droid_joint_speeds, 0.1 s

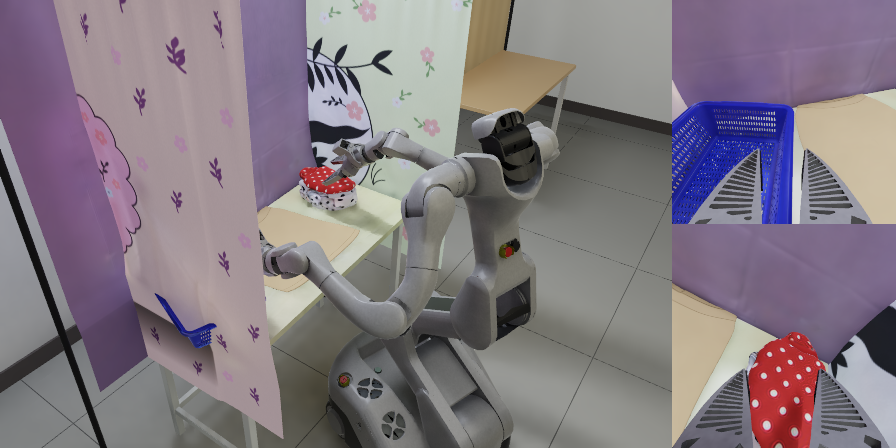R joints -32 -8 -35 -85 -11 -65 16, 631 -42 160, 76 15 -63, 50 -75 43, 91. L joints 101 28 -41 -127 -36 53 -13, 348 503 150, 83 4 -55, 5 -100 0, 55. Base. Camera -992 1108 1282, 67 -49 -56, -59 -81 0

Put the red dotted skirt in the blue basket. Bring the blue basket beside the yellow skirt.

[0.00, 0.01, 0.00, 0.00, 0.01, 0.00, 0.00, 0.25, 0.00, 0.00, 0.00, 0.00, 0.01, -0.01, -0.01, 0.53, 0.000, 0.000, 0.00]
